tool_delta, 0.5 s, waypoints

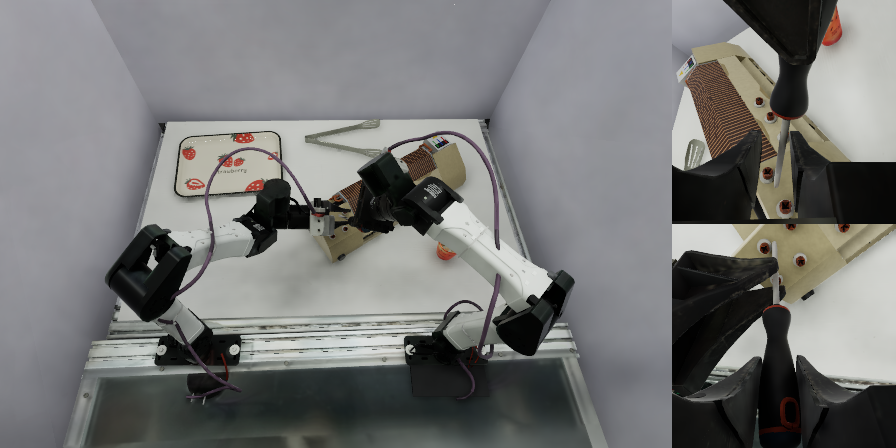R 74 716 422, -27 82 51, 94 34 -5, 26. L 46 774 469, 99 14 10, 1 53 -85, 19. Camera 958, 2 86 50, 100 -3 0

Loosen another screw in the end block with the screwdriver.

R506493499503502501474 L496504500498500498499
